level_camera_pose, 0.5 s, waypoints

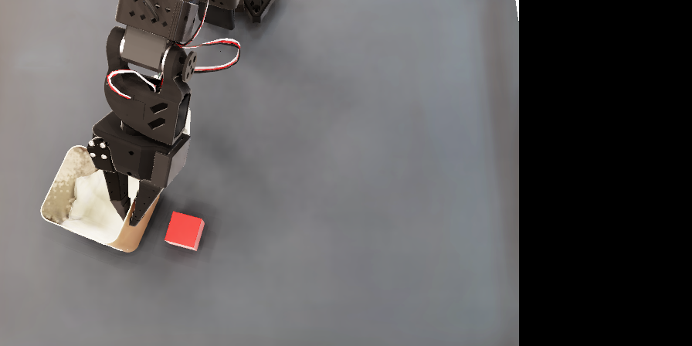R -125 479 85, -24 71 -66, 94 -1 -35, 2. Camera 551, 1 97 24, 100 -1 0
R469620271476571434594499465002

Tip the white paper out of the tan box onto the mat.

R470614273477576439594501467000
